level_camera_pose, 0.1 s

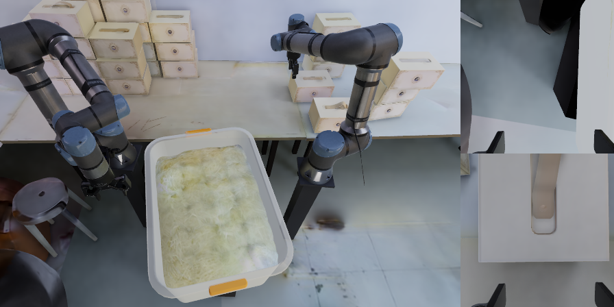R 376 906 1314, 14 99 0, 6 -1 -100, 87. L -403 868 489, 0 100 -1, 98 0 22, 88. Camera 1057, 2 78 63, 100 -2 0
R594726579514599500506499400087 L399717372500600499598500522088

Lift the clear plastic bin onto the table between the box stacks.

R594726579514599500506499400088 L421723379
